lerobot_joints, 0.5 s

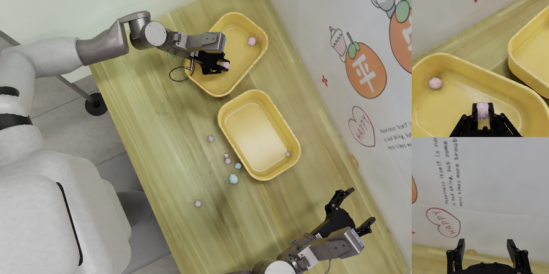R joints 11 9 3 -115 3 50 11, 575 -228 260, 95 15 -27, 16 -99 -1, 70. L joints 3 41 6 -104 -18 38 -30, 482 250 56, 64 -43 -63, -59 -81 -5, 16. Camera 282 -42 1097, 6 12 -99, 91 -42 0
{"right_j1.pos": 11.0, "right_j2.pos": 9.1, "right_j3.pos": 2.5, "right_j4.pos": -115.0, "right_j5.pos": 2.9, "right_j6.pos": 49.6, "right_j7.pos": 11.2, "right_grip.pos": 100, "left_j1.pos": 3.3, "left_j2.pos": 40.6, "left_j3.pos": 6.1, "left_j4.pos": -104.2, "left_j5.pos": -17.8, "left_j6.pos": 38.1, "left_j7.pos": -29.9, "left_grip.pos": 22}

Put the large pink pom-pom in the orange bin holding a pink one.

{"right_j1.pos": 11.0, "right_j2.pos": 9.1, "right_j3.pos": 2.5, "right_j4.pos": -115.0, "right_j5.pos": 2.9, "right_j6.pos": 49.6, "right_j7.pos": 11.2, "right_grip.pos": 100, "left_j1.pos": 0.4, "left_j2.pos": 38.0, "left_j3.pos": 9.2, "left_j4.pos": -98.5, "left_j5.pos": -17.2, "left_j6.pos": 37.8, "left_j7.pos": -29.5, "left_grip.pos": 59}
